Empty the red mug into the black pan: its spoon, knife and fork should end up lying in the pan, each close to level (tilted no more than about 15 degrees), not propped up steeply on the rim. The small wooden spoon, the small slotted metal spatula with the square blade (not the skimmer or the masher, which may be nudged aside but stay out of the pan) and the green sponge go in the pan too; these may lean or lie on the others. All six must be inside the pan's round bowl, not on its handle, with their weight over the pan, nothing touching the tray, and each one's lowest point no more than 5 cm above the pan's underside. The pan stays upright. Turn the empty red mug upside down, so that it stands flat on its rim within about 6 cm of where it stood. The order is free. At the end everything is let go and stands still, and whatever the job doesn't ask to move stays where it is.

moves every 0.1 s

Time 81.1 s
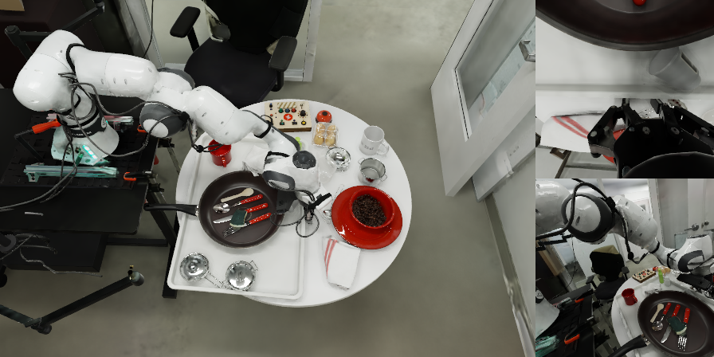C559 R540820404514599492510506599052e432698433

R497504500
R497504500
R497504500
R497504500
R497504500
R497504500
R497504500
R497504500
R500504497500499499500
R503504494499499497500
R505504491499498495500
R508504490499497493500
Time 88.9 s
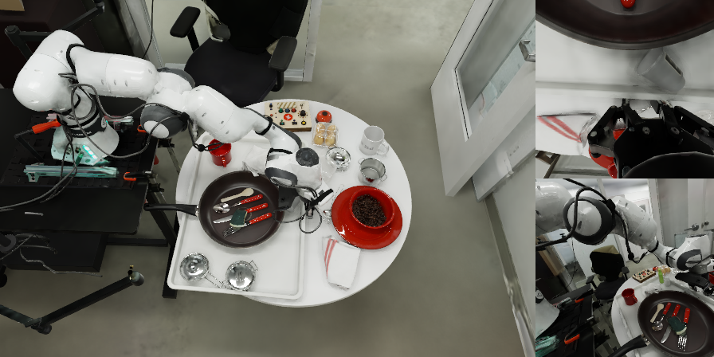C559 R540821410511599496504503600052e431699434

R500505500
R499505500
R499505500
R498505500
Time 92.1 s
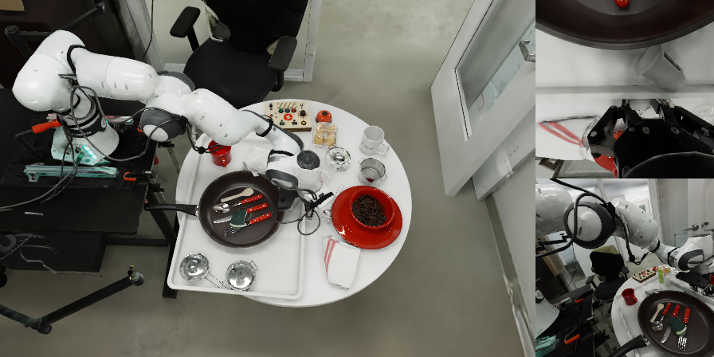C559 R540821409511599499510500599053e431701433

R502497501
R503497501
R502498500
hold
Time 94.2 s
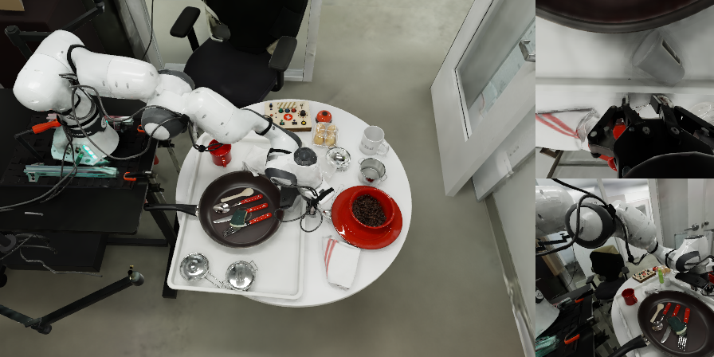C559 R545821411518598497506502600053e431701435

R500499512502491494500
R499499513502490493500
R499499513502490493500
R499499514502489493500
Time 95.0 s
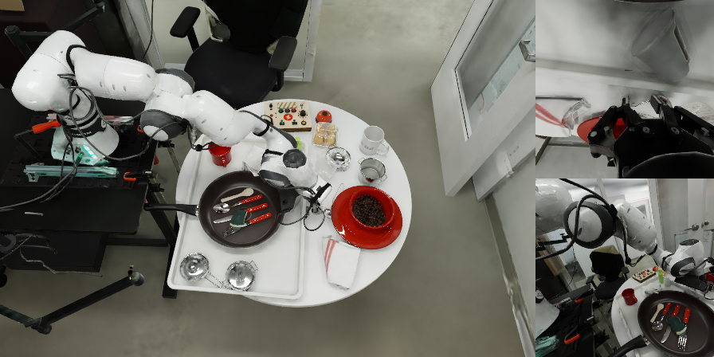C559 R549821415533595501494501600052e431699433

R496499513502492496500
R495499512501493498500
R494499511501494499500
R494499511501495499500
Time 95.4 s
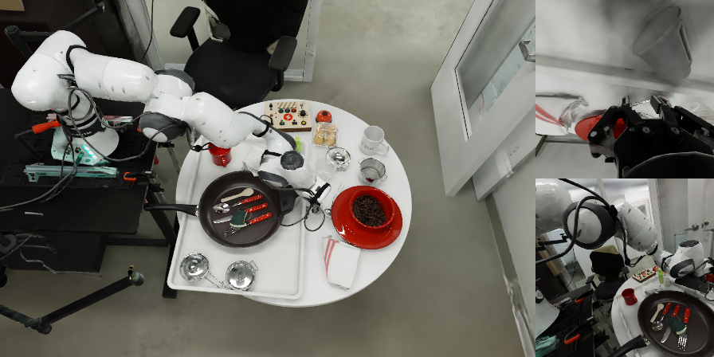C559 R549821415535594502491501600052e431699432

R494499511501495499500
R494499510501495499500
R493499508500496500500
R493499505
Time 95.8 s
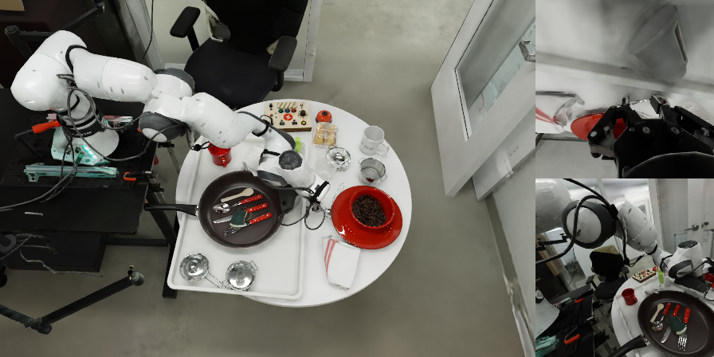C559 R549820418536593504488500599052e431698432

R493500503
R494501501
R496502500
R498502499
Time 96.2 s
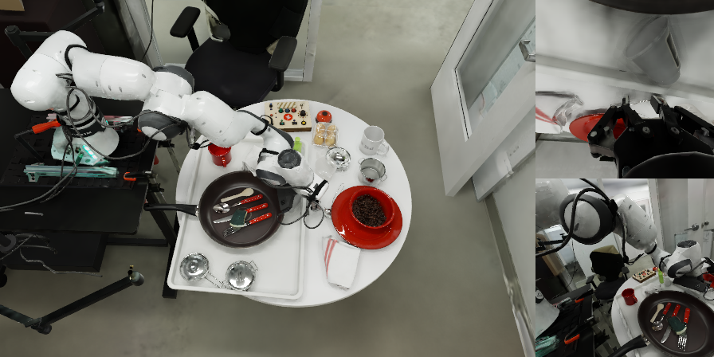C559 R547820418535594504487500599052e431696431

hold
hold
R502500500
R502500500
R502500500
R502500500
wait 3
R500496496500503503500
R499492493499505506500
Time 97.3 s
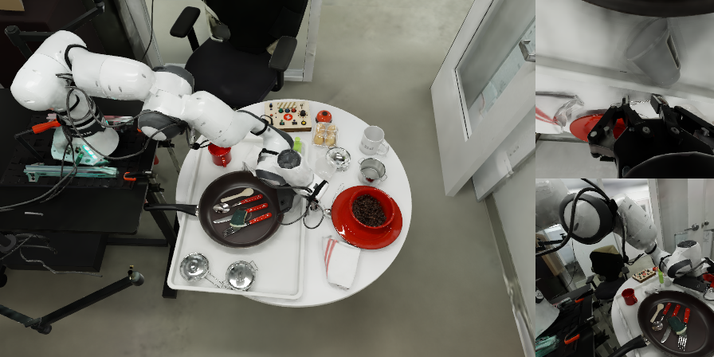C559 R547820418535594504487500599052e432695431

R495492487499508510500
R491493483498510512500
R489496481497511513500
R488500481497512514500
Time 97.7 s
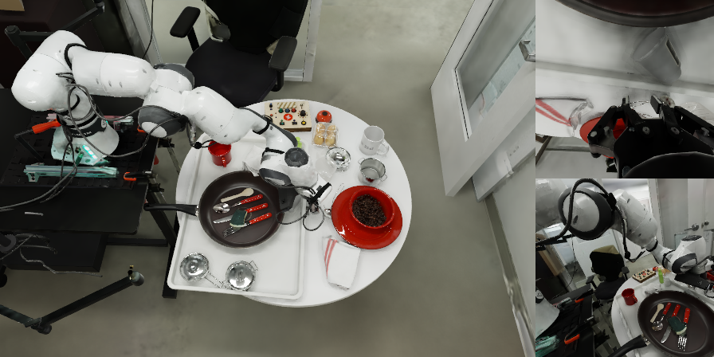C559 R545818413525597501495501600052e432694432

R488503485498510512500
R491504488498509510500
R492507493499506508500
R493510496499504507500
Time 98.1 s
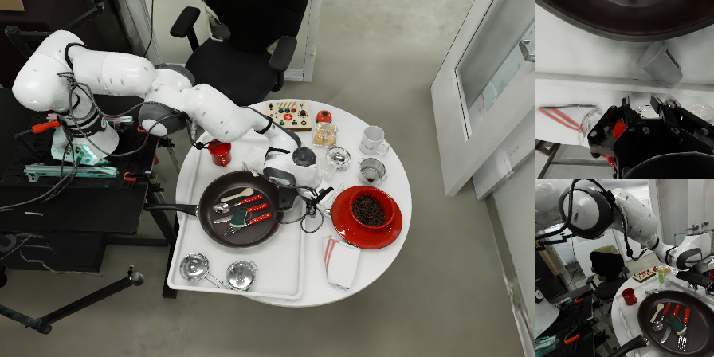C559 R542817410516599498501502600052e432695433

R494510499499503506500
R495509500499503505500
R496507500499502504500
R496505500499502504500
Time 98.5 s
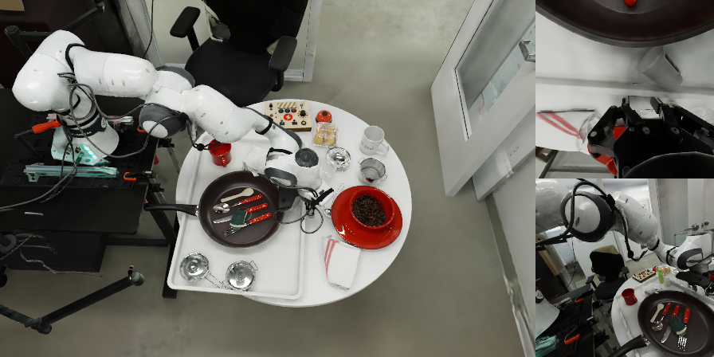C559 R541819410513599499502501600052e432697433

R496504499499502504500
R495504499498502504500
R496504499498502503500
R497504499498502502500
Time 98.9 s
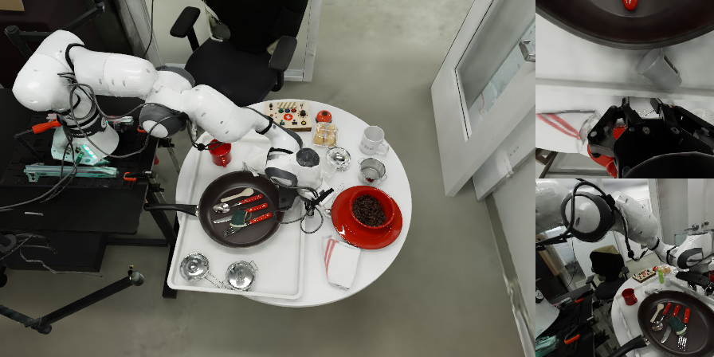C559 R540819410511599498502501600052e432697433

R497504499499502502500
R497504498499502502500
R497504498499502502500
R497504498499502502500
R498503499
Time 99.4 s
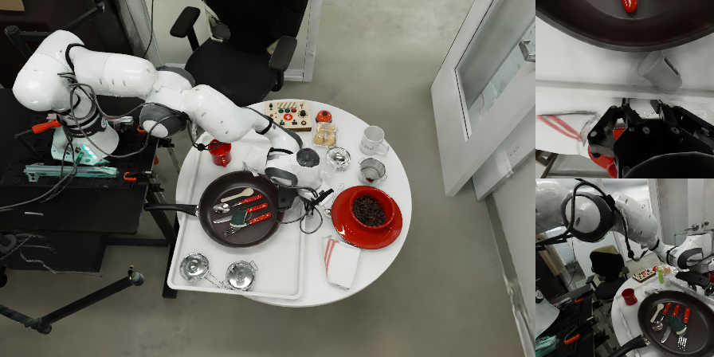C559 R539819410510599498503502600052e432697433

R500502500
hold
hold
hold
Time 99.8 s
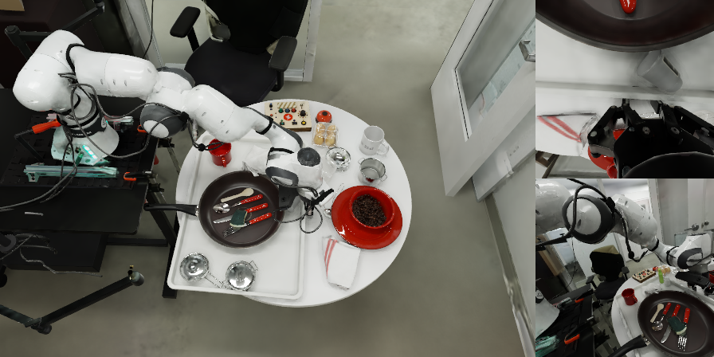C559 R539820410509600497503503600052e432698434

hold
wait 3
R500501500
R500502500
R500503500
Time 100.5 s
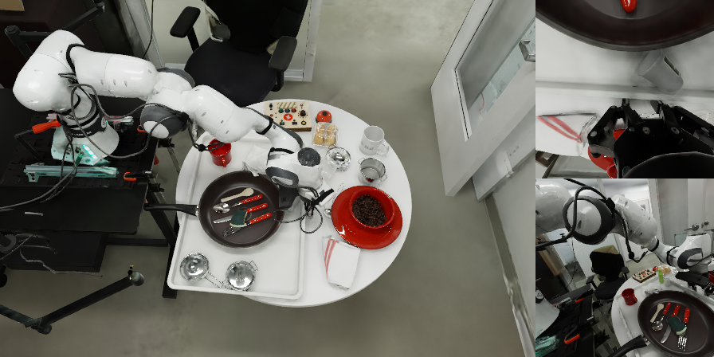C559 R539820410509600497503503600052e431699434

R500504500
R500504500
R501504500
R501503500
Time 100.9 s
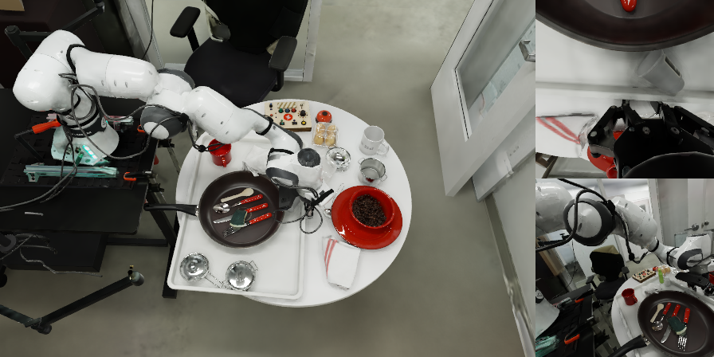C559 R539821410509600497503503600052e431700434

R500503499
R500503499
R499503499
R499503499
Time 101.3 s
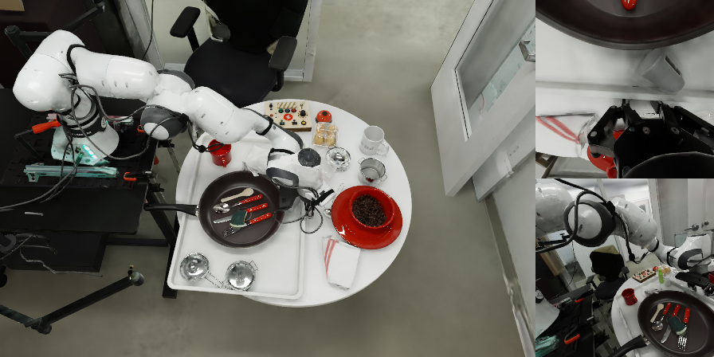C559 R540821410509600497503503600052e431700434

R499503499
R499503499
R499503500
R499503500
R499503500
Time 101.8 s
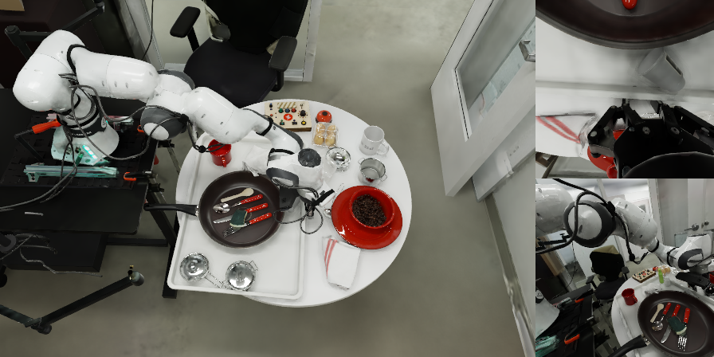C559 R540821410509600497503503600052e431701434

R498503500
R498503500
R498503501
R498503501500500500474
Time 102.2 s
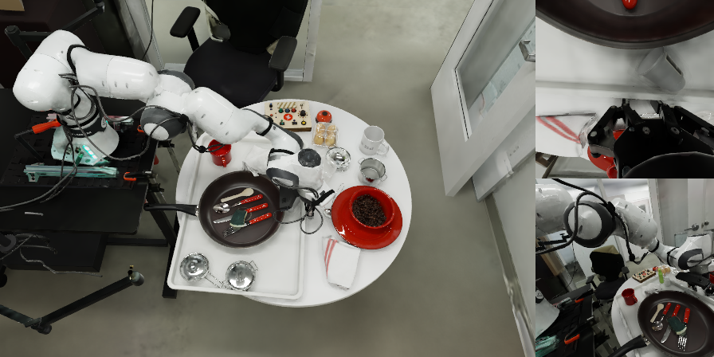C559 R540821410509600497503503600051e431701434

R498502501500500500474
R498503500500500500477
R496501501500500501486e501495500
R496502501500500501487
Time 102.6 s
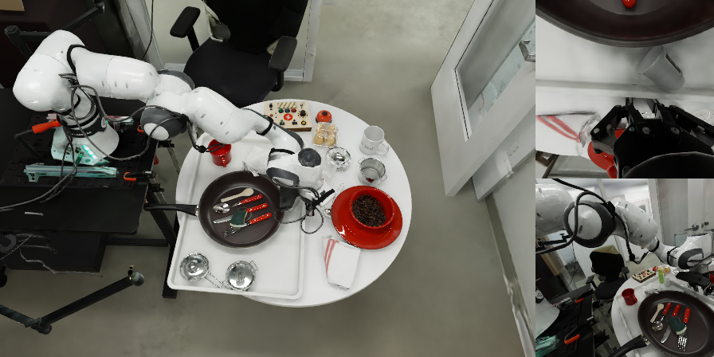C559 R540820410510599497503503600039e431701434

R496502501500500501487
R496502501500500501487
R496502501
R496502501
R496502501
R496502501
R496502501
R496502501
R496502501
R496502501
R496502501
R496502501
R498501501
R499500501500500500490
R501499501500500499490
R503499501
R505498500500500497490
R507497500500500496490
R510496499500500495490
R512495499500500494490
R514494499500500493490
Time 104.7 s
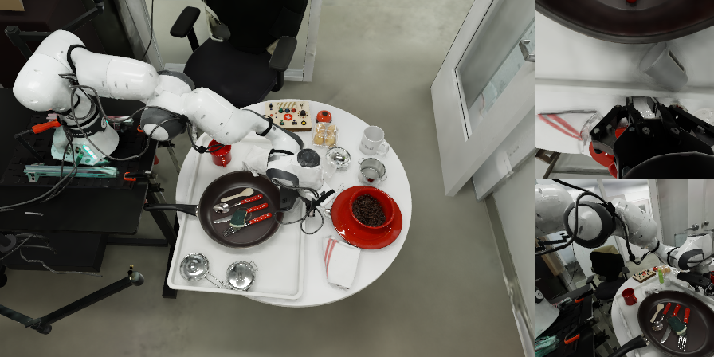C559 R541820409512599497504503600039e431701434

R516494499500499492490
R517493500500499491490
R517492500500499491490
R514493501501499493490
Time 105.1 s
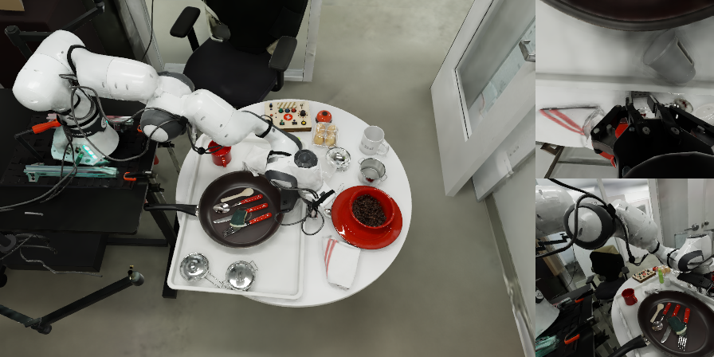C559 R544820407518598495505504600039e431702433

R510493503501499495490
R508493503501498497490
R508493504501498497490
R508493504501498497490
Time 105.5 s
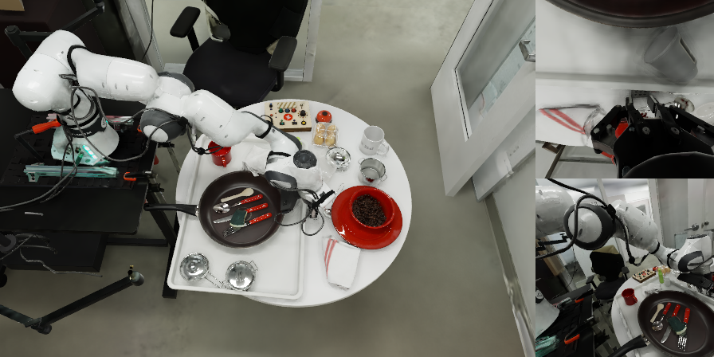C559 R545820407519598495505504600039e431702433

R508493504501498497490
R507493503501498498490
R505494502
R503495501
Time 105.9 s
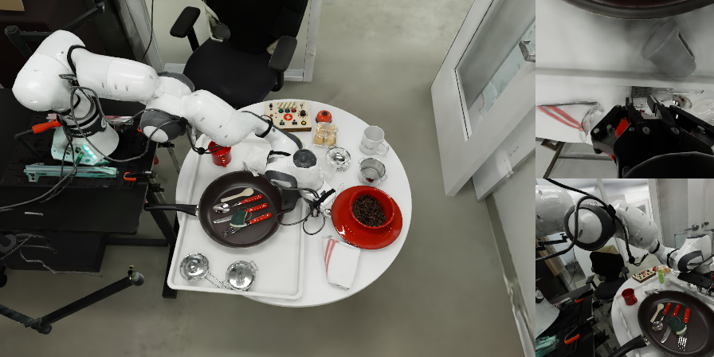C559 R547819408521598496504503600039e431702433

R501497500
hold
hold
hold
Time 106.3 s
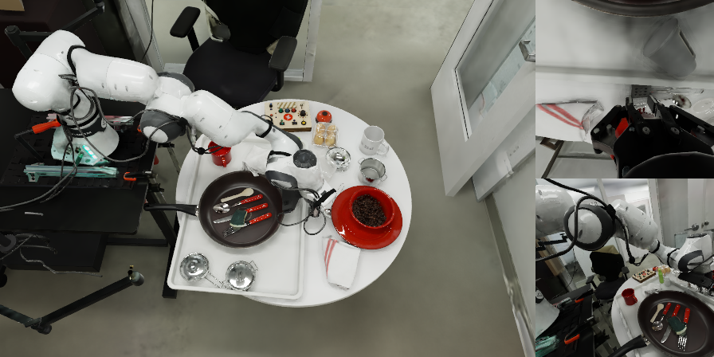C559 R547819408522598497503503600039e431702433

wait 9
R497495501
R495490501
R494480500
R494472500
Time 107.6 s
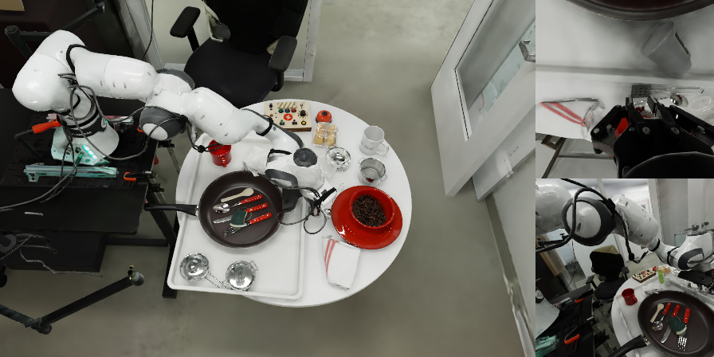C559 R547816408521598497503503600039e431697433

R491463499500499500490
R487458499500498501490
R472449498500492502490
R459442497500488504490
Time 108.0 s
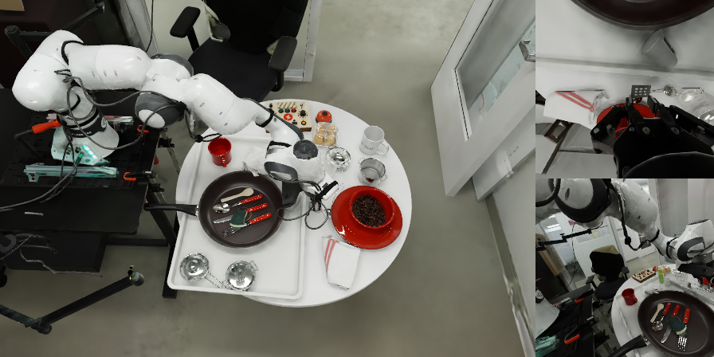C559 R545804407521598497499503600039e432682432

R435455495500485505490
R417469494499483505490
R403485494499482505490
R396494495498481505490
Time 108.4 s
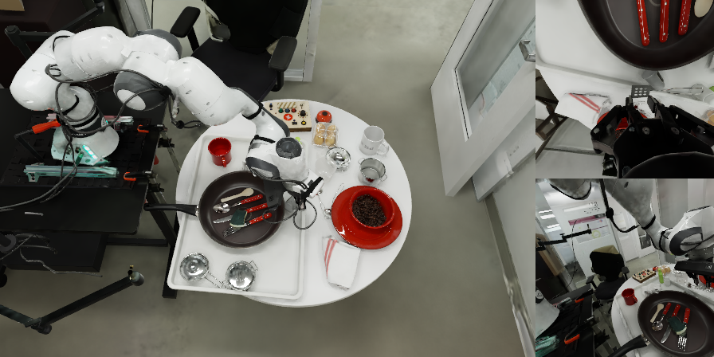C559 R527796404517599501483502599039e428661427

R402505496498481505490
R411512497498482505490
R436523499498484503490
R457532500498486502490
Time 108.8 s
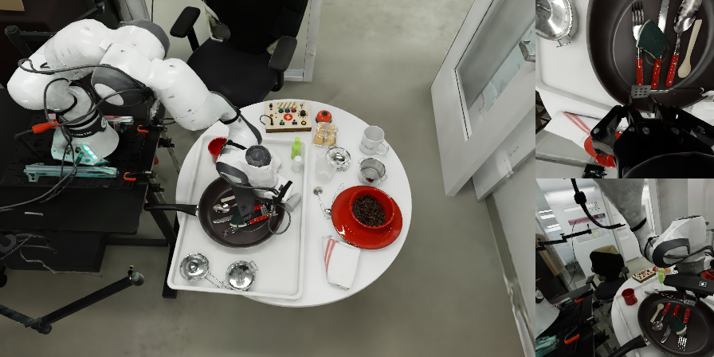C559 R502801402510599502467501594039e423652421

R478535500499490500490
R492537500499493499490
R501533498499496498490
R506528497499497498490
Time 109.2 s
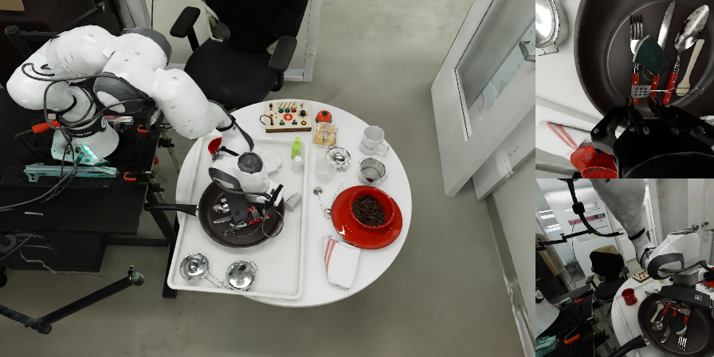C559 R495810403508600503461500592039e424655419

R510519495498498497490
R511512494498498497490
R511508494498499497490
R510506494498499498490
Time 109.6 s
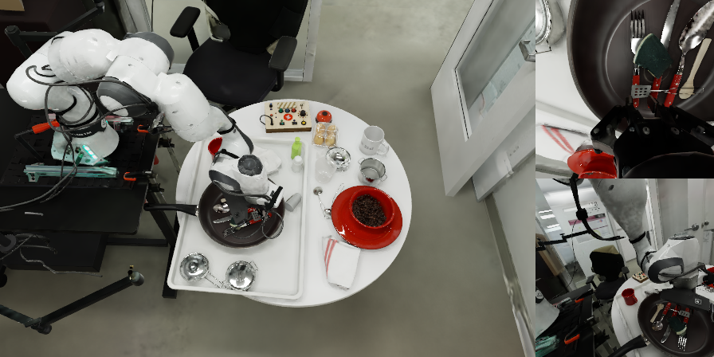C559 R495812403508600503461500592039e424658419

R510506494498499498490
R509506495
R508506495
R505505496
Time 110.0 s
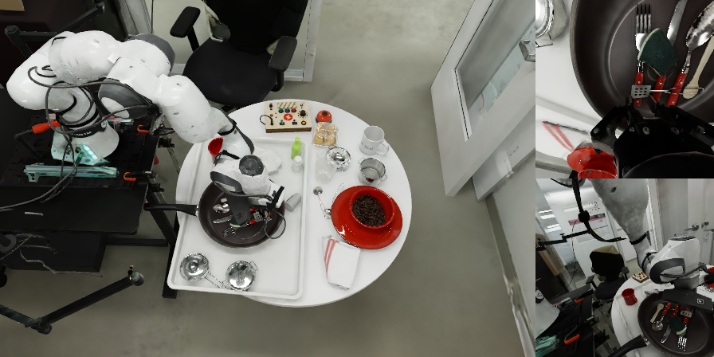C559 R497813402510600502459502591039e425659419

R503503497
R501501498
hold
hold
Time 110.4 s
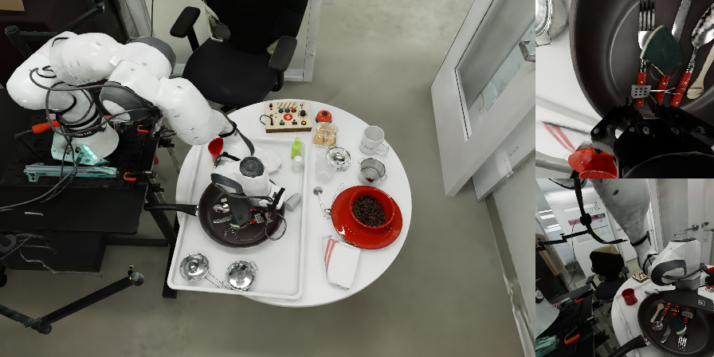C559 R498814402510599502460502592039e425661418

hold
R499499501
R499499501
R499499501
R499499501
R499499500
R499499501
